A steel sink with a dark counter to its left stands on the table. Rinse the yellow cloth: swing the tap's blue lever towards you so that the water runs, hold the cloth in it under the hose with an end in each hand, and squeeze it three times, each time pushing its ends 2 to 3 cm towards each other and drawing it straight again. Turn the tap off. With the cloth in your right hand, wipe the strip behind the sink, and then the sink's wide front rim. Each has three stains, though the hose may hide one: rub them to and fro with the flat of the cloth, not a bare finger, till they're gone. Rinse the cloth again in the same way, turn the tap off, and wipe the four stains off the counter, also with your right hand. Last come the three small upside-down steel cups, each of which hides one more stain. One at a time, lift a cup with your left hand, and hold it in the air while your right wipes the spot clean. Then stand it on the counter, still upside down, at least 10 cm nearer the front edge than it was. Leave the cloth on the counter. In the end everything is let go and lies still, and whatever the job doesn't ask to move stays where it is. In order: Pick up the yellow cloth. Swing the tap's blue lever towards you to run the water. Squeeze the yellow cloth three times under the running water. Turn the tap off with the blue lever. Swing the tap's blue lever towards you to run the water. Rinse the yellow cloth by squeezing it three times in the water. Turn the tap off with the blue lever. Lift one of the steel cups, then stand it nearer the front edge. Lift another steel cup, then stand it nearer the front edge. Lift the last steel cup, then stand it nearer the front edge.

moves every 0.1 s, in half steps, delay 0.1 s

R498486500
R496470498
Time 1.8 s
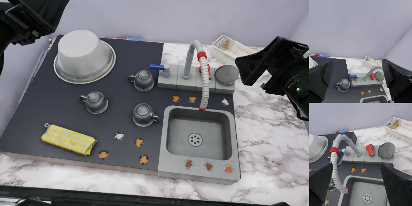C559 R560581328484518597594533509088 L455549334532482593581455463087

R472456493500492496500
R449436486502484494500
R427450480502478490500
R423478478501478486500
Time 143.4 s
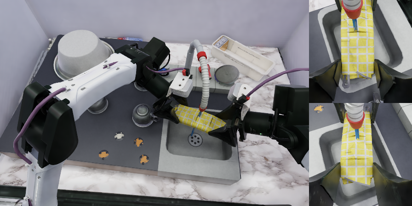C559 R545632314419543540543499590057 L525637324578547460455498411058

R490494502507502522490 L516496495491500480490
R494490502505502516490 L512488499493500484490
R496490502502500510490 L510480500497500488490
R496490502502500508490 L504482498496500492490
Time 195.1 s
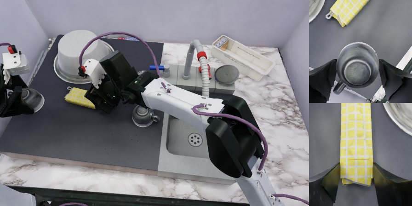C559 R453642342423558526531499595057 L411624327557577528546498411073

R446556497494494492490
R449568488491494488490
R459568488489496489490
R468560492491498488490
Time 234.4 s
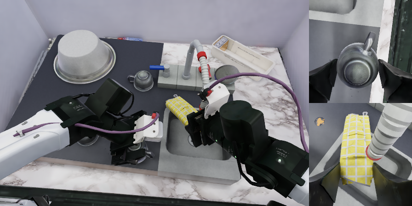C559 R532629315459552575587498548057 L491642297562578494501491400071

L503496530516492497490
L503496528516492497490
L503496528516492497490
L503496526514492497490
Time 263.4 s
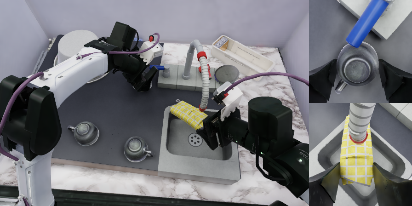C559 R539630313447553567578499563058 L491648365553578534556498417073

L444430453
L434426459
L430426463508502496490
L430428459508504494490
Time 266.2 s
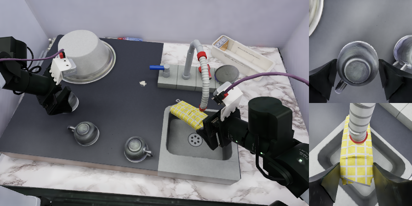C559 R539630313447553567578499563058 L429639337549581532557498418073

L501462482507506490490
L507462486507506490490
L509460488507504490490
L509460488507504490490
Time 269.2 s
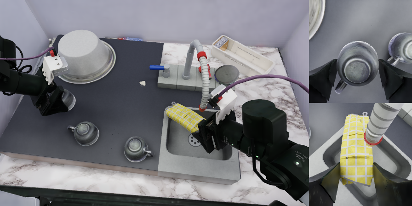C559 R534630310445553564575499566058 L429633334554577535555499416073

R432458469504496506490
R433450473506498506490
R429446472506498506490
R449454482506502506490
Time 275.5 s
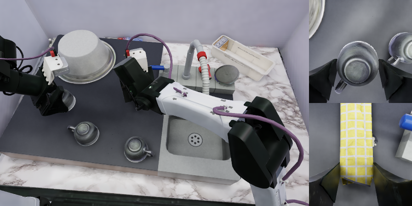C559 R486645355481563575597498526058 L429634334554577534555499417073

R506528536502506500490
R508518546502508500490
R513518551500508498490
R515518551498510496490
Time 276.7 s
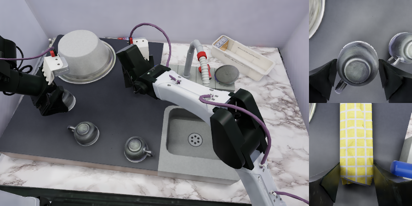C559 R486647371485560579598500518057 L429634334554577534555499417073

R506528428494490492490
R510528413492488490490
R505528408489488489490
R502528410490486491490
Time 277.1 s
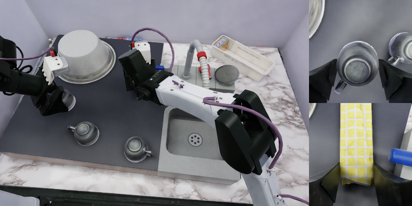C559 R487647366483558580598501520057 L429634334554577534555499417073

R501526434492490490490
R506524454492494492490
R509520480492498492490
R512520495490500493490
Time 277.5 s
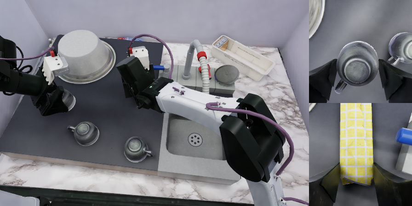C559 R486647361482558579597500522057 L429634334554577534555499417073

R513518511490502493490
R511518523492504492490
R510518534494506494490
R516518537494506494490
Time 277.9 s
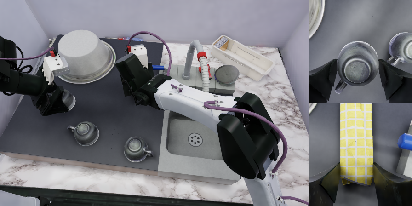C559 R485647362482560578597500522057 L429634334554577534555499417073

R518518535494506494490
R515518529494506494490
R513518517494504494490
R510520505494502494490
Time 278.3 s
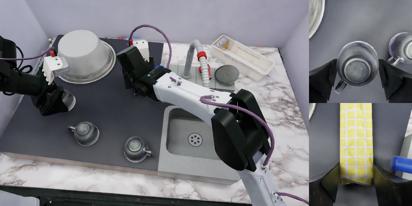C559 R486647370485560579598500518057 L429634334554577534555499417073

R509522484494498494490
R508524468494496494490
R505526446494494494490
R504526424494490494490
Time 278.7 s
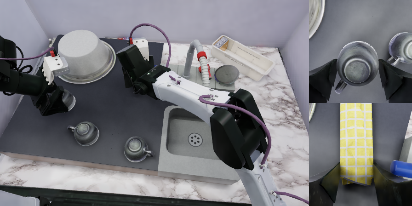C559 R486647371485560579598500518057 L429634334554577534555499417073

R508526412492488492490
R503528404490486491490
R500526416490488491490
R501526430492490492490
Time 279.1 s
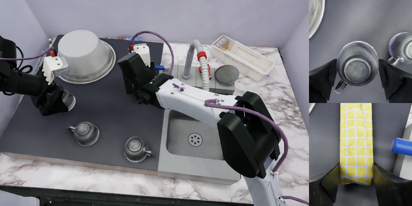C559 R487647363483558579598500521057 L429634334554577534555499417073

R503516444494492494490
R508504450496494494490
R507478446500492496490
R507450444506490498490
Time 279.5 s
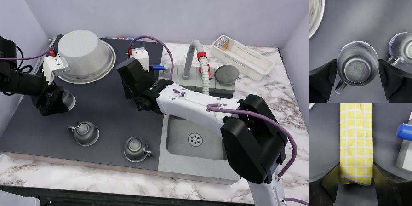C559 R486647359481558579597500523057 L429634334554577534555499417073

R499426432510484498490
R488404428514476501490
R491418444512480501490
R498446462508484500490
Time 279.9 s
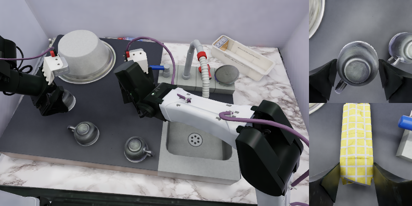C559 R485640352476556579596500529057 L429634334554577534555499417073

R505476478506490496490
R509496484502494494490
R509498486502494494490
R507494486502496496490
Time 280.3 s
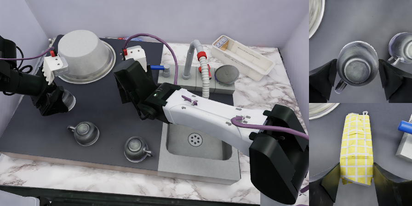C559 R484635350473554580595500532057 L429634334554577534555499417073

R507492488
R502484490
R498480494
R496486496
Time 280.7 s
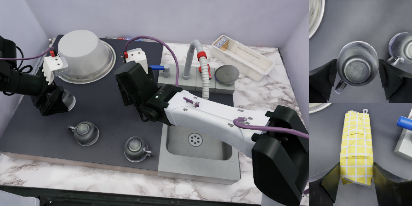C559 R485636348474555579594498533057 L429634334554577534555499417073

R498496500
hold
R500504502
R500504502
R500504502
R500504502
R500504502
R500504502
R500504502
R500504502
R500504502
R500504502
R500504502
R500504502
R500504502
R494498490500494500490
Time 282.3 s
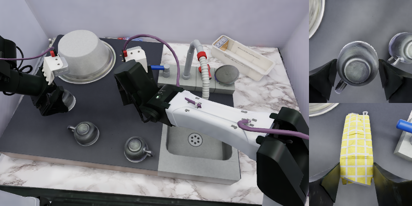C559 R485634348472553580594499534057 L429634334554577534555499417073

R489492481500488500490
R485488473500484500490
R480482469502480500490
R479470471502480502490
R481462475504482504490
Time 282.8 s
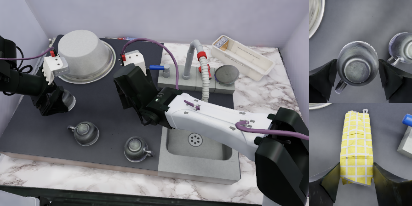C559 R484636345470555578593497538057 L429634334554577534555499417073

R483460479504484504490
R485462479504484504490
R485466477504484504490
R487470477502484504490
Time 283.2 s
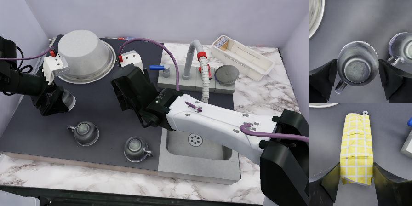C559 R482634343466555577591497542057 L429634334554577534555499417073

R489470483502488504490
R489472487502490504490
R492472490502492504490
R492472490502492504490
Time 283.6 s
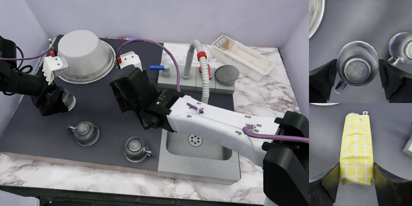C559 R482634342464555575589498545057 L429634334554577534555499417073

R492472490504492504490
R494472490504492504490
R494474492504494504490
R496482494
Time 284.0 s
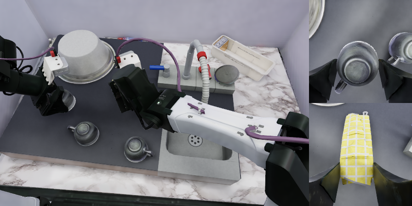C559 R481632341462554575588498547057 L429634334554577534555499417073

R498494498
R500506500
R500510500
R500508500
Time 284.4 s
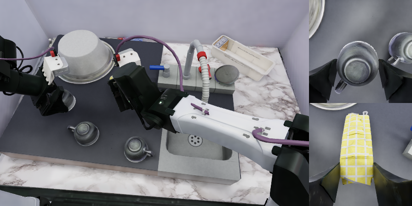C559 R480630340460552575588499548057 L429634334554577534555499417073

R500506502
R500504502
R500504502
R500504502
R500504502
R500504502
R500504502
R500504502
R500504502
R500504502
R500504502
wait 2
L498508508
L499516518
L497538528
L496554534
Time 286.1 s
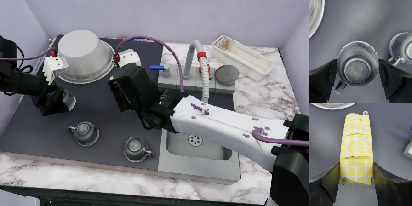C559 R480630340460552575588499548057 L429635335554577534555498417073

L495564528
L497564522
L499550516
L499536516
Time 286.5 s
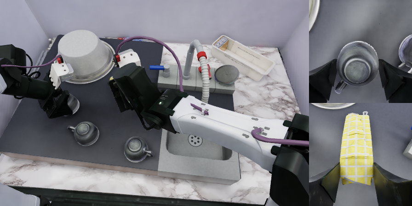C559 R480630340460553575588499548057 L428645337554578532555496417073

L499522516
L499514514
L501508512
L500508508
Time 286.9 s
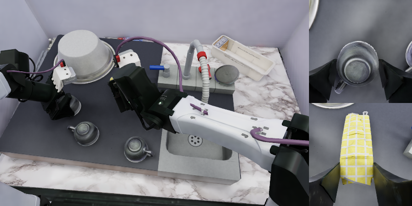C559 R480631340460553575588498548057 L428648339554577534555498417073

L502508504
L502508502
L502508502498500500516
L502508502498500500516
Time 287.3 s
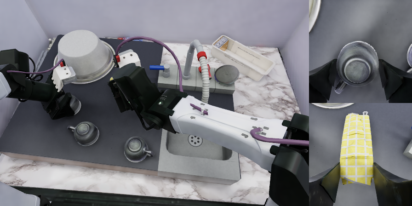C559 R480631340460553575588498548057 L428648339554577535556499417073

L502508502498500500515
L502506498
L500504496
L500502494
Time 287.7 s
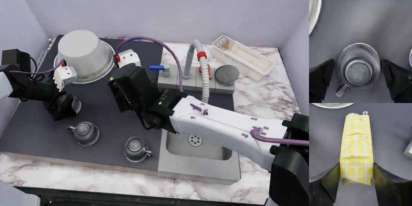C559 R480631340460553575588498548057 L428649340554577535555499417087

L500502496
R500508500498500498490 L500492496
R500518500496500496490 L500480496
R500540500490500495490 L500454496
R500558498486500493490 L498428498
R500566496484500493490 L494400500
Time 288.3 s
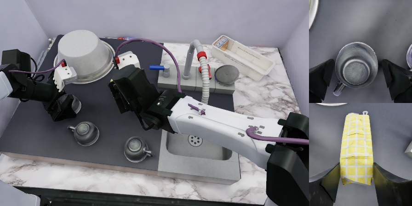C559 R480634341461555574588498548057 L428648339554577534555497417087

R500564494484500493490 L492388494
R502548494486500495490 L493408484
R504538494488500497490 L489408475
R504534496490500498490 L482404469
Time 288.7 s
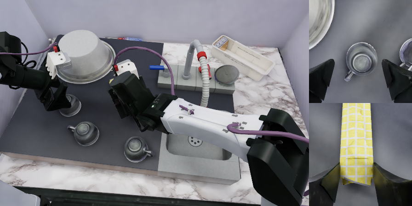C559 R479643340463560571587497548057 L428636341554577534555498417087

R504526496492500498490 L481416473
R506524496492500498490 L479426475
R506522496494500500490 L485446471
R506518496 L489456477
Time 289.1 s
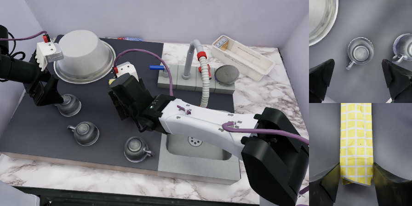C559 R479645340463561570587497549057 L426627339554578533556497417087

R506516498 L491460486506504500500
R508518496494500498490 L493472488506504500500
R510520496494500498490 L496474492506502500500
R510520496494500498520 L496474494506502500500
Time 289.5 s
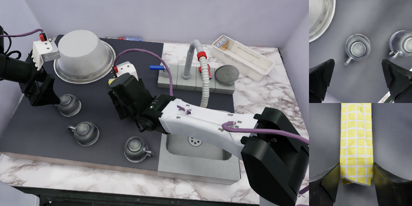C559 R479645340463561570587498549057 L425625337554578532556496417087

R510520496494500498520 L496474496508502500500
R510520494494500498519 L496476496508502500500
R508518494494500498500 L498480498506502500500
R504512494 L502484498
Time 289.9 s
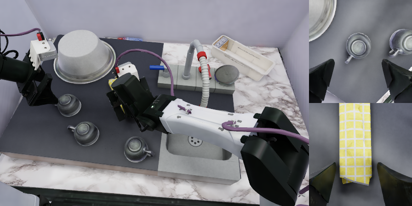C559 R480646340463562569587498549076 L424623337554578533556497417087

R502506496 L504488500
R502504498 L504496500
R504494496
R504482496
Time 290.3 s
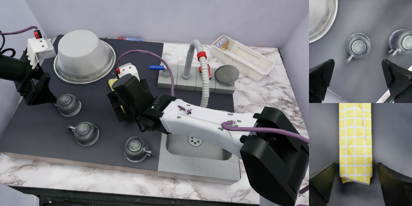C559 R480647340462562569587499549076 L424621337554577534555498416087

R507454490
R509426486
R507416488
R503390488506500504500
